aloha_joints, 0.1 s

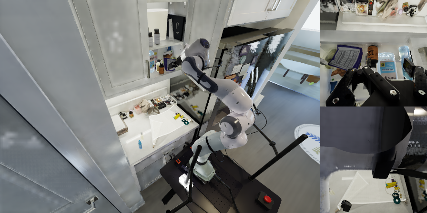R joints -2 -32 -7 -105 1 120 -7, 492 -105 666, 73 -5 -68, 8 100 2, 69. Camera -170 600 1099, 56 -49 -66, -66 -75 0
[-0.043, -0.563, -0.129, -1.834, 0.012, 2.098, -0.131, 0.79]

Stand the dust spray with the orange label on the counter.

[-0.077, -0.443, -0.105, -1.763, -0.032, 2.161, -0.063, 0.78]
